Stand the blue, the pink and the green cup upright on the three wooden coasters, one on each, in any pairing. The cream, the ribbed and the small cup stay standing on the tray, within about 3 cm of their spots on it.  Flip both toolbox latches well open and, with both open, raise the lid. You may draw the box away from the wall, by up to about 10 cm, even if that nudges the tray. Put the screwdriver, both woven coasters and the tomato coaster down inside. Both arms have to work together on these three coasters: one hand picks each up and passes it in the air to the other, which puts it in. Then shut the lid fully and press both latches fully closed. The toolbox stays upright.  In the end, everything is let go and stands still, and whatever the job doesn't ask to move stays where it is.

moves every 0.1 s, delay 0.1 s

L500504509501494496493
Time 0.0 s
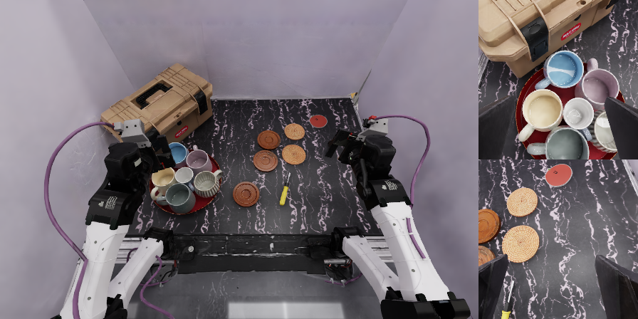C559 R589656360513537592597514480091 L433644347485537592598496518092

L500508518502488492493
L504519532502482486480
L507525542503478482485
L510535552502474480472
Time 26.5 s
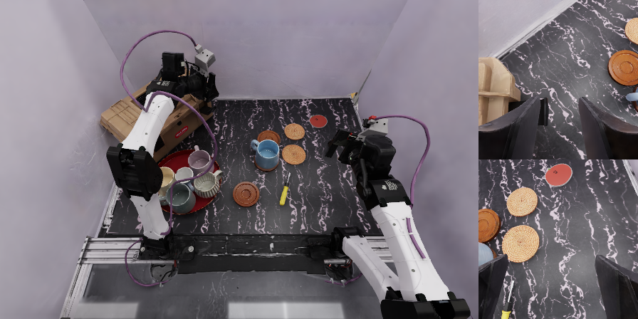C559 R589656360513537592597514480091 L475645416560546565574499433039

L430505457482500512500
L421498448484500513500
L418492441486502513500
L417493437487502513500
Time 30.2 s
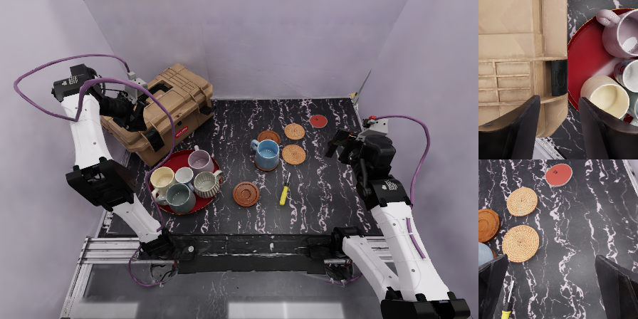C559 R589656360513537592597514480091 L414651381540578548577500436039

L509520512
L510515509502500501500
L507510507503500501500
L504508504503500501500
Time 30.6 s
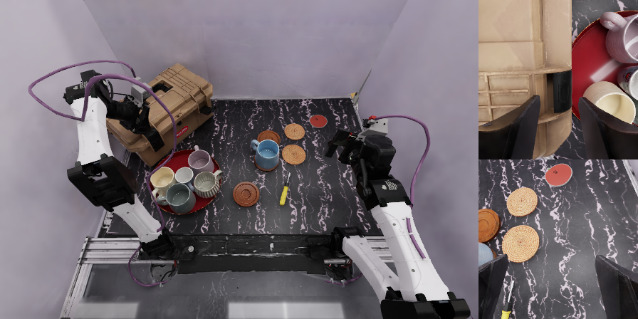C559 R589656360513537592597514480091 L416658384540578547577499436039

L503512501
L504515500
L504519500
L504522499497500499500
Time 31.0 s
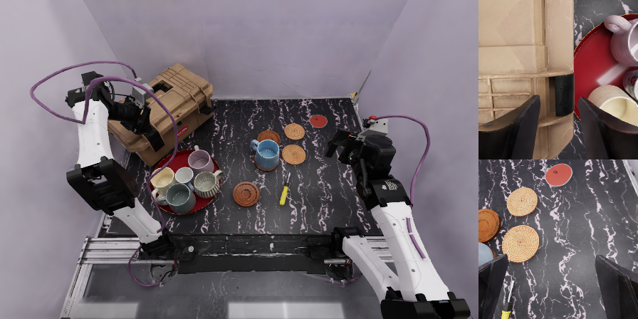C559 R589656360513537592597514480091 L416658384539577551577503436039

L505526497495500498500
L505526497494500498500
L505526497493500498500
L509525494493499497500
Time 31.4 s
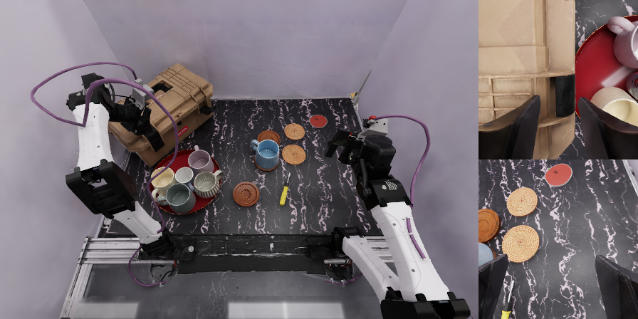C559 R589656360513537592597514480091 L416658384538576552577505436039

L512525491493499497500
L516524488493499497500
L520524485491499497500
L526525480490499496500
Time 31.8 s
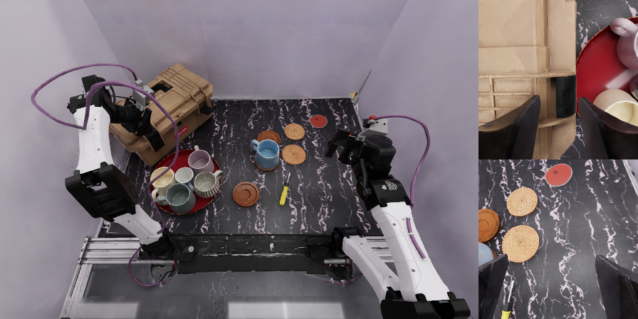C559 R589656360513537592597514480091 L417658384537575555577509437039

L529525476489499495500
L526517476493498497500
L526516475494498497500
L524517478495498498500
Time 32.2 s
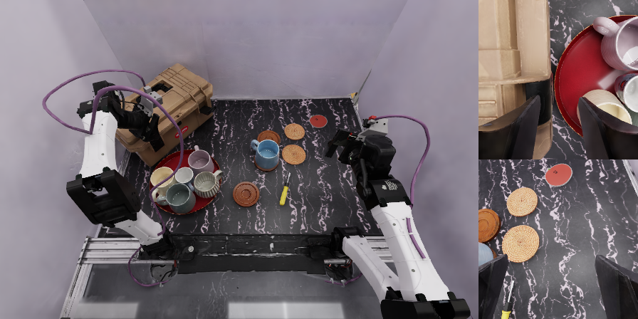C559 R589656360513537592597514480091 L425664377540578549577501436039

L521513484
L518511488
L517513489
L515516489
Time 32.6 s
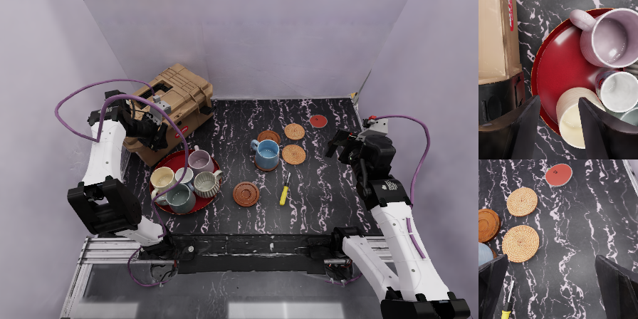C559 R589656360513537592597514480091 L431668372541578547577498436039

L514518488500499500500
L510513492
L506507497
L503503501
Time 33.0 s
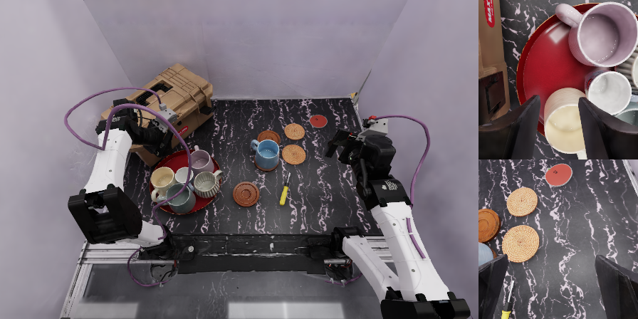C559 R589656360513537592597514480091 L434672369541579546577497436039

L502502501
L502503499
L502503499
L502501499
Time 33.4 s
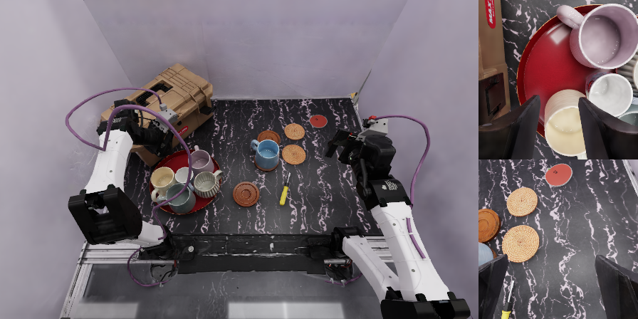C559 R589656360513537592597514480091 L434673369541579547577498436039

hold
L501492496498501500500
L500486490495501499500
L499468490494501499500
